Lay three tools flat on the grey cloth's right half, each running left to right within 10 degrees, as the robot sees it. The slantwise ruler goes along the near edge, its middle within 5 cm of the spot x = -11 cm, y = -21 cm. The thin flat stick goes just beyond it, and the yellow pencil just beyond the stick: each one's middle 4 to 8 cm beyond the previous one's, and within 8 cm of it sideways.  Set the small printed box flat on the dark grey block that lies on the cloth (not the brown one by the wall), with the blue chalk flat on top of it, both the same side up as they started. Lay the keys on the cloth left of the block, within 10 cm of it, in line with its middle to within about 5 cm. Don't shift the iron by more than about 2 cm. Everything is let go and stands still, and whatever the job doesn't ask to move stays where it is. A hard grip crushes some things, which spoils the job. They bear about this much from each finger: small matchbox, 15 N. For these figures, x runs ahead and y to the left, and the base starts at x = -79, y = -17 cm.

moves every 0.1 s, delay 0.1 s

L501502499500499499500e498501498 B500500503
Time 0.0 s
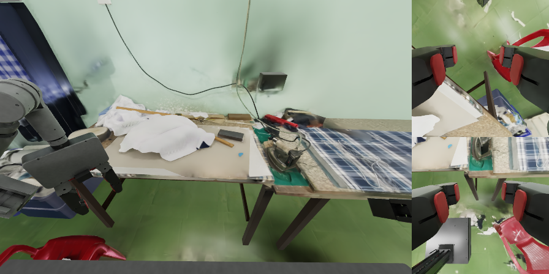C536 R616577290497582557600504498106e664528198 L391636331498600500430499428106e354572298 E500536

L505506495498495496500e493503494
L507509491497490493500e485504487
L509512487496485490500e477505480
L511513484494480487500e471504472
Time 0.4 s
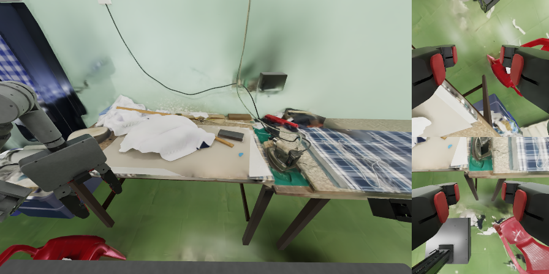C536 R616577290497582556600504499106e664528198 L393639328507600497440502420106e348573293 E500536

L513510484493475485500e467502465
L514504487493471484500e465497459
L513497492494469484500e466491455
L512489498494466484500e468484452
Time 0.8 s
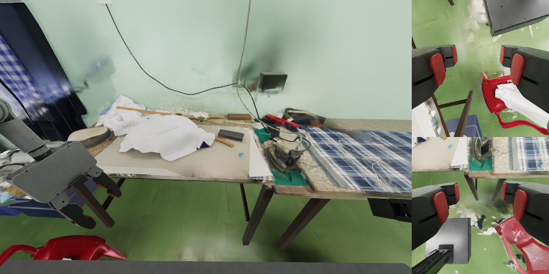C536 R616577290497582557600504499106e664528198 L398640323531595496478503402106e335570277 E500536

L509481506493463484500e472475450
L506472516494462485500e477467451
L505465524495463486500e484460455
L502459531496463487500e490452458
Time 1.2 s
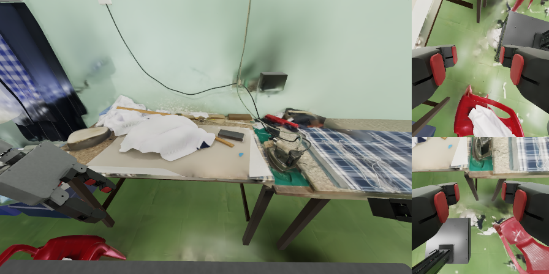C536 R616577290497582557600504499106e664528198 L400629329549587511532494405106e326558256 E500536

L502456536497465488500e498448465
L503453541497468488500e505444473
L506454543498471489500e511445482
L509454544499473490500e516446488
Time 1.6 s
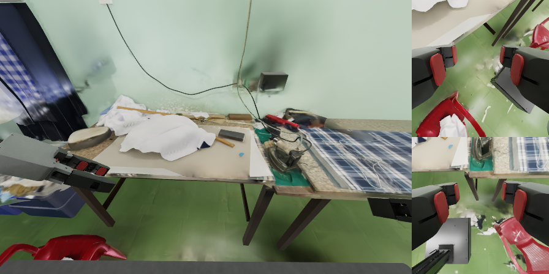C536 R616577290497582557600504499106e664528198 L400609345552579533571482431106e326536244 E500536

L515459542499477491500e520449494
L518464539499480491500e523454500
L521471534499484492500e523461504
L520476530500487493500e521468505
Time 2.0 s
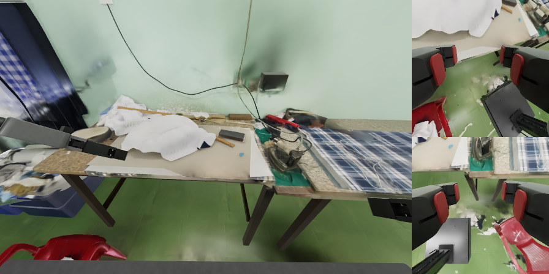C536 R616577290497582557600504499106e664528198 L408594361550573547584472454106e334517242 E500536

L520482524500490494500e518476506
L515487518500493496500e514484506
L509494510500496497500e508491504
L503498505e503497501
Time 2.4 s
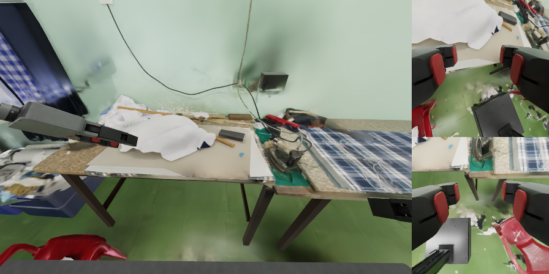C536 R616577290497582557600504498106e664528198 L415588368549570552587467463106e340509244 E500536

L500499503
L500499502
L500499502
L500499502
L500499502
L499499502
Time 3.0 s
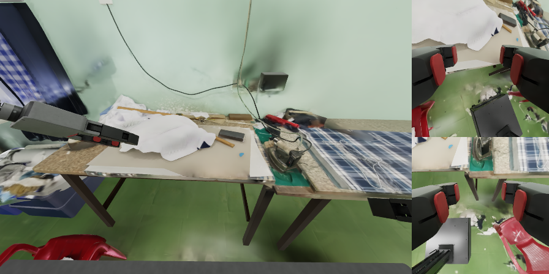C536 R616577290497582557600504499106e664528198 L415589368549570552587466464106e341508245 E500536

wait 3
R497502499499501501500e499498500
R488508496495503505500e497493500
R477515492490506511500e493486501
R466519489486510515500e490479503
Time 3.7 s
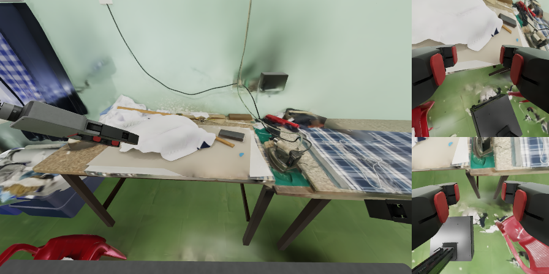C536 R611580288493586551599512493106e662524199 L415588368549570552587466464106e341508245 E500536

R456521487481515519500e486471507
R449521486478520522500e484467510
R443519487475525524500e480463515
R440515492473529524500e478461520
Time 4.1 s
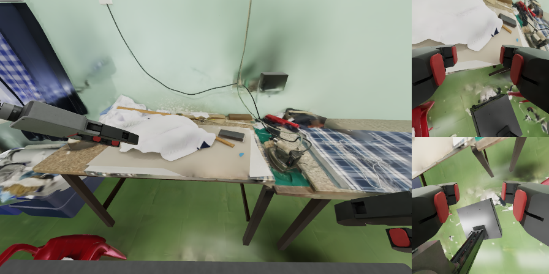C536 R587590283473593524580536453106e654510204 L415588368549570552587466464106e341508245 E500536

R441511501472533522500e475460527
R445509511472537520500e474462532
R451509521472539518500e473466535
R459511530473540516500e472469538
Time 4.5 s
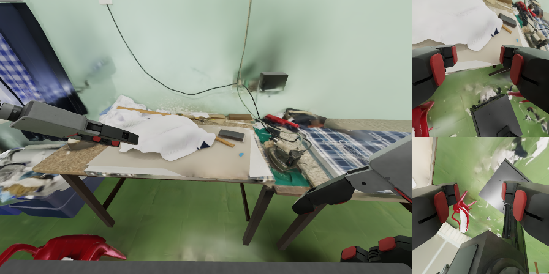C536 R567593287455589508538527411106e645497215 L415588368549570552587466464106e341508245 E500536

R468514537475540513500e472475540
R477519542477538510500e473479541
R485522543479535508500e475484541
R493523540482531505500e478489536
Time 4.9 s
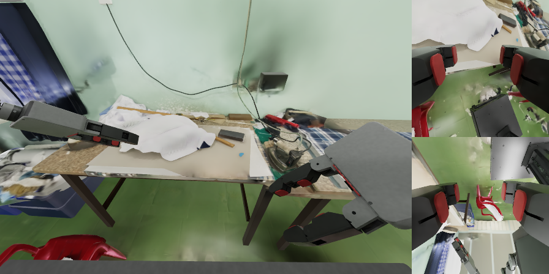C536 R556600304445583507481495402106e635487231 L415588368549570552587466464106e341508244 E500536

R498521533487525503500e482493528
R501516525491518502500e487496519
R502511514495511501500e492498512
R500504505498504500500e497499503
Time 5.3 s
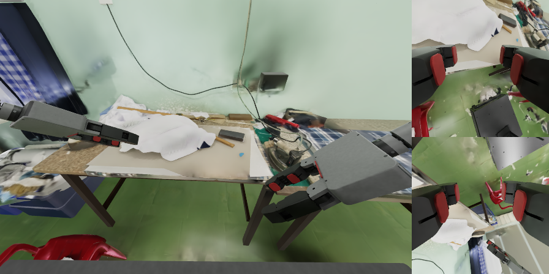C536 R555607315444582511454481413106e629485241 L414588368549570552587466464106e341508244 E500536

hold
hold
hold
hold
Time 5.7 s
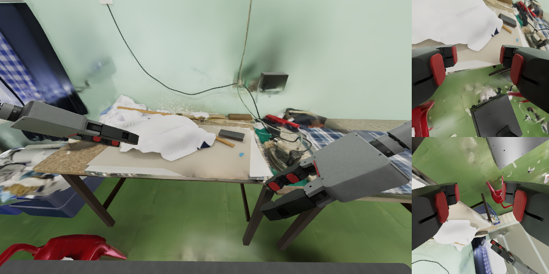C536 R555607315445583511453480414106e628484242 L415588368549570552587466464106e341508245 E500536

B505501499
B510501498
B514502497
B518502497
B519502497
B520502496
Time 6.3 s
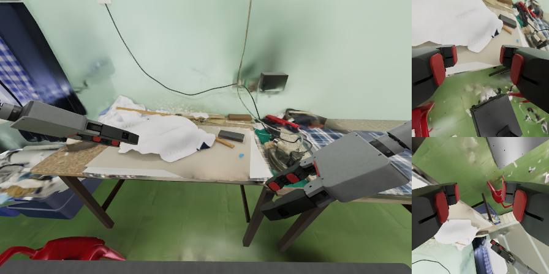C535 R558606317445583511453480414106e630483243 L417587370549570552587466464106e343507247 E500536

B520503497
B520503497
B520503497
B520503497
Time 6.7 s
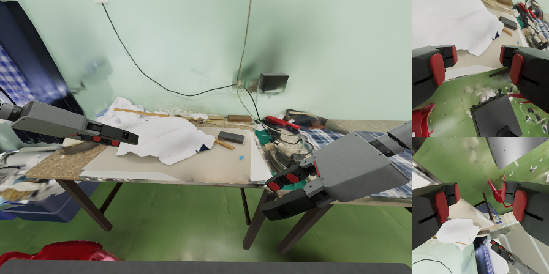C535 R559610318445583511454480414106e631487244 L418591371549570552587466464106e344511247 E500536

B519503496
B519503496
B519502497
B520502497
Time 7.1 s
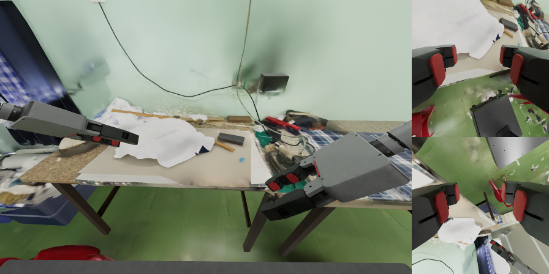C535 R556608319445583511453480414106e628486245 L415590373549570552587466463106e341509250 E500536

B520502497
B520503496
B520503496
B520503496
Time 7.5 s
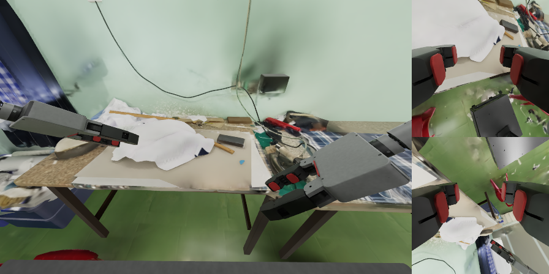C535 R553609319445583512452480414106e625487244 L413591373550570552586466463106e338511250 E500536

B519503497
B520503497
B519503497
B520503497
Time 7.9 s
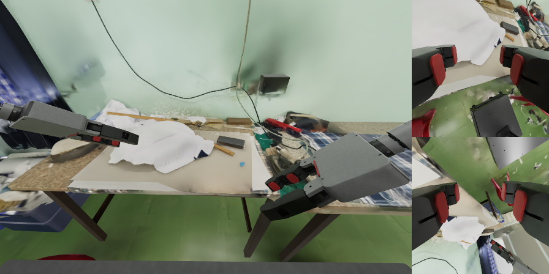C535 R553609319445583511454480414106e626486246 L412590372549570552587466464106e339510248 E500536

B520502497
B520502496
B520502496
B519503496
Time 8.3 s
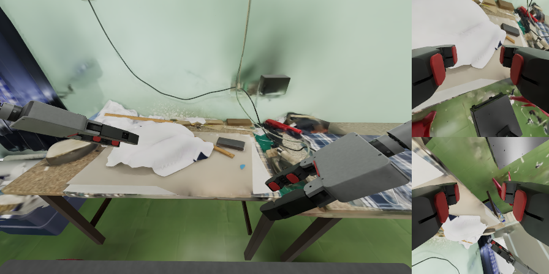C535 R554608316445583511453480414106e627485242 L414589370549570552587466464106e340509246 E500536

B519503497
B519503497
B520503497
B520503497
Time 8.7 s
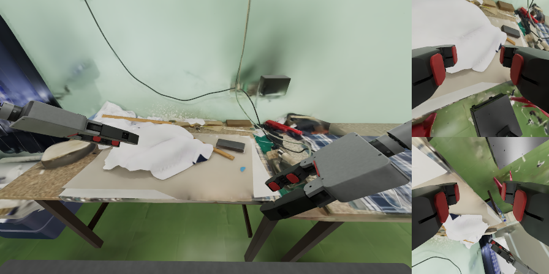C535 R556612322445583511454480413106e629489249 L415593375549570553587466464106e342513250 E500536

B520503497
B520503496
B520502497
B519502497
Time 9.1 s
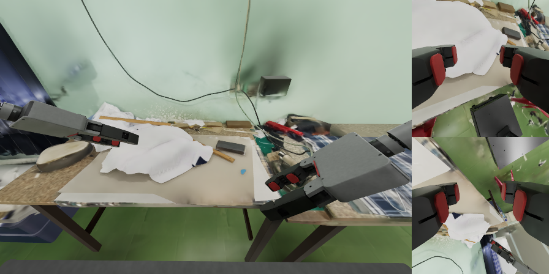C535 R554606319445583511453480414106e627483245 L414587373549570552587466463106e339507250 E500536

B519502496
B519503496
B520503497
B520503497
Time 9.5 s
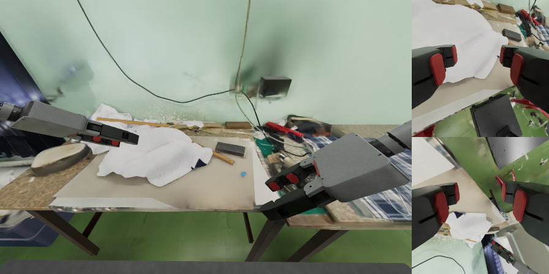C534 R555609319445583511453480414106e627487246 L415591374550570552587466463106e340510251 E500536

B520503497
B520503497
B520503496
B519503496
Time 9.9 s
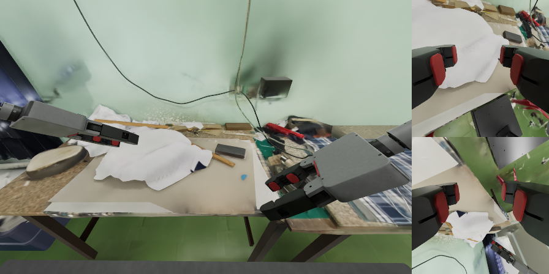C535 R554611319445583511454480414106e627488245 L412593371549570553587466464106e340512247 E500536

B519502496
B519502497
B520502497
B520503497
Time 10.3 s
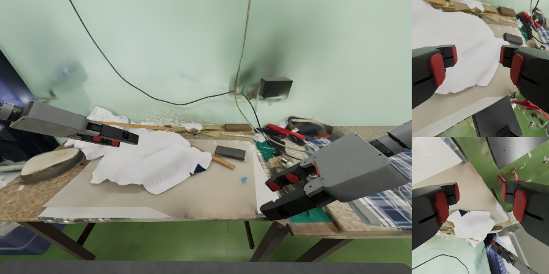C535 R555608318445583511454480414106e627485245 L413590371549570552587466464106e340509247 E500536

B520503497
B520503497
B520503497
B519503496
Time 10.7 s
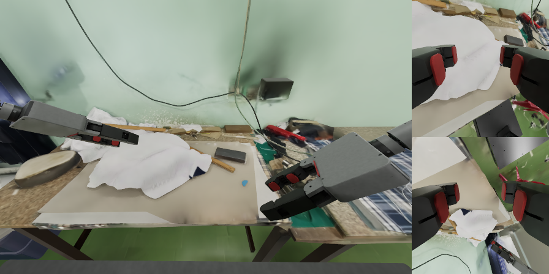C536 R552607319445583511453480414106e625485245 L412589373550570552587466463106e337508250 E500536

B519503496
B519502496
B520502497
B520502497
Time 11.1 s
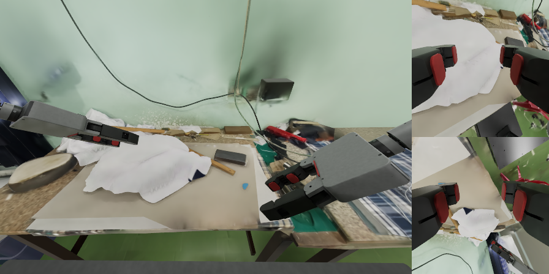C535 R555605321445583512453480414106e627482247 L414586375550570552586466463106e339506252 E500536

B520503497
B520503497
B520503497
B519503496
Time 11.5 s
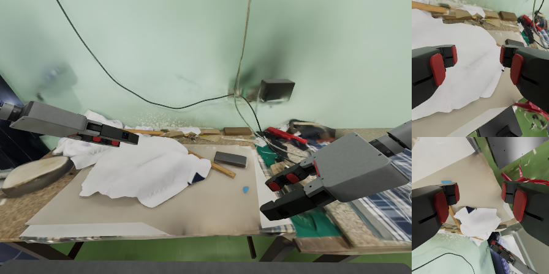C535 R555605318445583511453480414106e627483244 L414587371549570552587466464106e340507247 E500536

B519502496
B519502497
B519502497
B520503497
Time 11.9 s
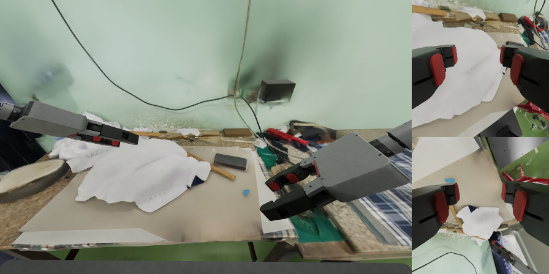C535 R553607318445583511453480414106e626484244 L413588371549570552587466464106e339508247 E500536

B520503496
B520503496
B520503497
B520502497
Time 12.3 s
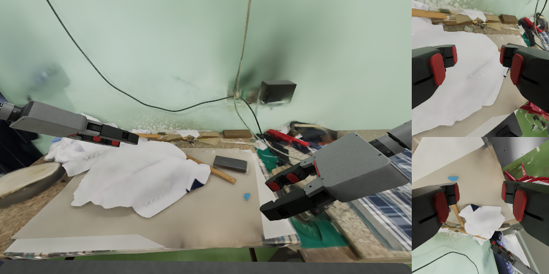C535 R555607321445583511453480414106e627485247 L414589376550570552586466463106e339509253 E500536

B520502497
B520502497
B519502496
B519502496
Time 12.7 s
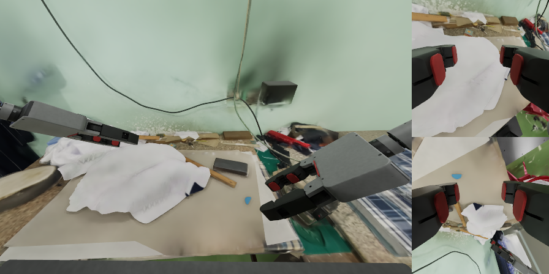C535 R554608317445583511453480414106e627485243 L413589370549570552587466464106e340509247 E500536

B519502497
B519502497
B520502497
B520502497
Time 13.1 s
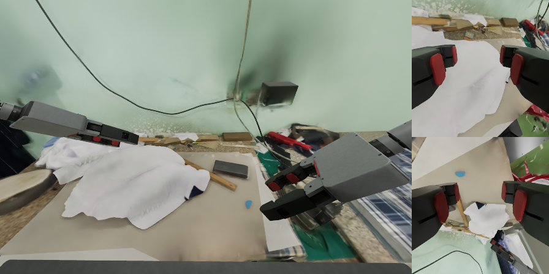C535 R557609318445583511453480414106e629486244 L416591371549570552587466464106e342510248 E500536

B515502497
B510502498
B505501499
hold
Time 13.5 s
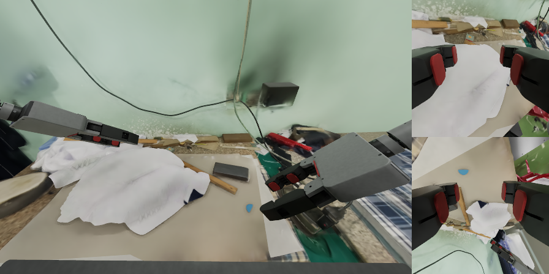C535 R554609317445583512452480414106e625487243 L413591372550570552586466463106e338510249 E500536

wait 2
R498501499499501501500e501500500
R493501496496504503500e501501503
R485502491492507506500e500501507
R477502488487511509500e499501512
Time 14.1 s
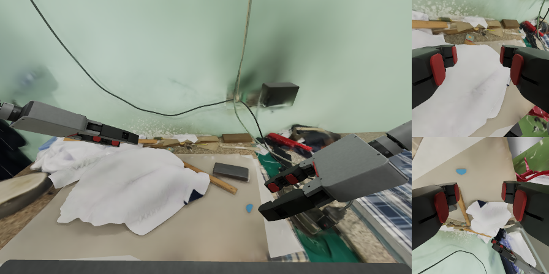C535 R550609315442581510449473418106e625487245 L413591372550570552586466463106e338510249 E500536

R471501486483514511500e498502517
R466499486479517513500e498503521
R464497488475520514500e498504524
R462495492472523515500e498506527
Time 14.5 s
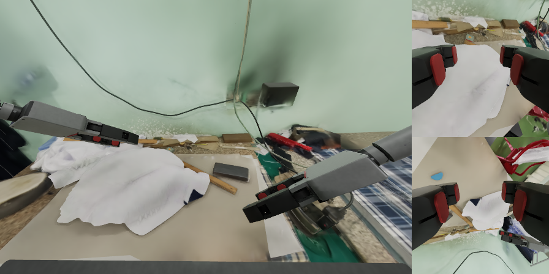C535 R534609309427568502440437451106e625489254 L413591372550570552586466463106e338510249 E500536

R462494498469525515500e498507528
R464493505467527515500e498509529
R468494512465529515500e497510529
R472496520464530514500e497512530
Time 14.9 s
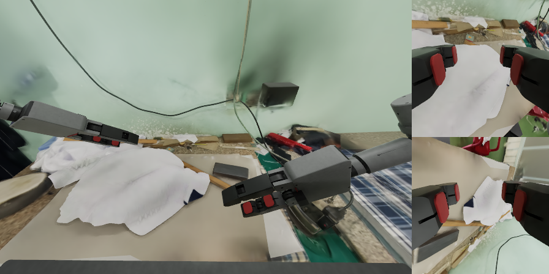C535 R521606311416554504447416504106e624492265 L413591372550570552586466463106e338510249 E500536

R478500527464531514500e497514530
R486505533464531513500e497516530
R494512537464531512500e497517529
R500518540464531512500e497518529
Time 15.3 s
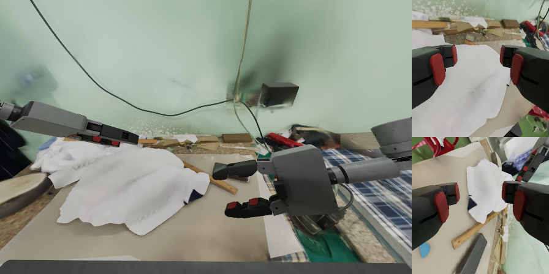C535 R515607324411542519480427566106e623498277 L413591372550570552586466463106e338510249 E500536

R507523540466530511500e498519526
R513529537469528509500e498518523
R517533533472526508500e497518521
R520535530474525507500e498517519
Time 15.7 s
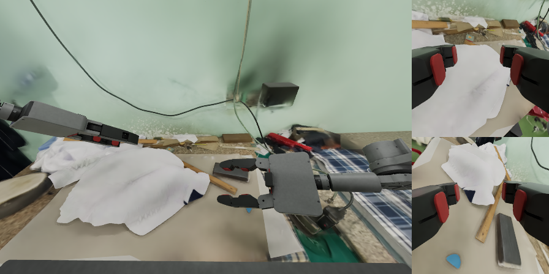C535 R521620341418542538527470592106e622506288 L413591372550570552586466463106e338510249 E500536

R522535525477523506500e498516516
R521532519481519505500e498514514
R518527513485515503500e498511510
R513520509489511502500e499508507
